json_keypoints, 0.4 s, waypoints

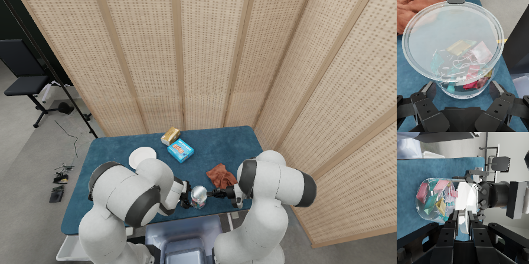R 305 -147 105, 5 94 -35, 0 35 94, 13. L 304 -40 37, -4 -62 -78, -100 6 0, 79. Camera -57 -39 1108, 65 -4 -76, -2 -100 3
{"right": {"points": [299.7, -259.8, 146.5, 305.2, -153.3, 89.2, 305.3, -141.7, 120.2]}, "left": {"points": [308.2, 34.4, 131.2, 254.6, -37.1, 37.1, 353.2, -43.2, 37.5]}}

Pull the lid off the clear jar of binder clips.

{"right": {"points": [293.4, -277.3, 154.5, 298.9, -167.9, 104.5, 299.2, -161.1, 123.3]}, "left": {"points": [309.7, 39.2, 129.9, 259.7, -32.4, 35.3, 352.6, -37.0, 35.5]}}
